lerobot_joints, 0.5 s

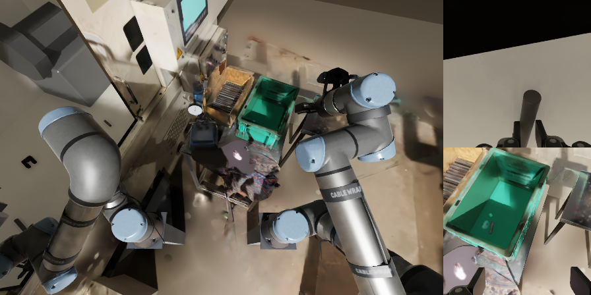R joints -72 -53 -111 -77 81 16, 374 -370 432, 49 -1 -87, -3 -100 0, 87. L joints 47 -75 -144 -41 53 -106, -35 744 142, 32 53 -79, -86 52 0, 19. Camera -83 -41 1017, 46 0 -89, 1 -100 0
{"right_j1.pos": -72.4, "right_j2.pos": -53.3, "right_j3.pos": -111.4, "right_j4.pos": -77.5, "right_j5.pos": 81.4, "right_j6.pos": 16.4, "right_grip.pos": 100, "left_j1.pos": 46.6, "left_j2.pos": -75.1, "left_j3.pos": -144.3, "left_j4.pos": -41.1, "left_j5.pos": 53.0, "left_j6.pos": -105.7, "left_grip.pos": 22}

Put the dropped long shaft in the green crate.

{"right_j1.pos": -72.4, "right_j2.pos": -53.3, "right_j3.pos": -111.4, "right_j4.pos": -77.5, "right_j5.pos": 81.4, "right_j6.pos": 16.4, "right_grip.pos": 100, "left_j1.pos": 46.4, "left_j2.pos": -75.4, "left_j3.pos": -144.2, "left_j4.pos": -40.7, "left_j5.pos": 53.0, "left_j6.pos": -105.9, "left_grip.pos": 0}
